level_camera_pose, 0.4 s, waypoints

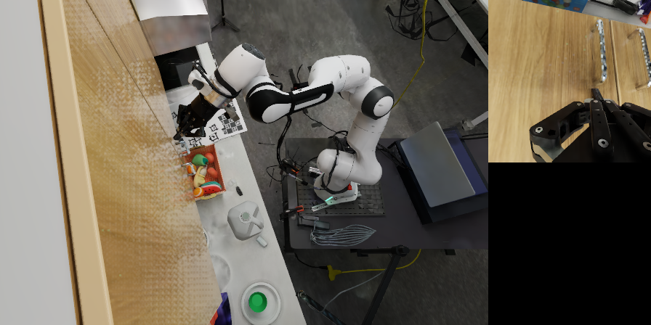R -204 817 374, -67 59 -45, 55 -1 -84, 0. Camera 1474, 0 94 33, 100 0 0
R449704344433559455555499416000

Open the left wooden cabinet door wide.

R460697349432557454555500417031
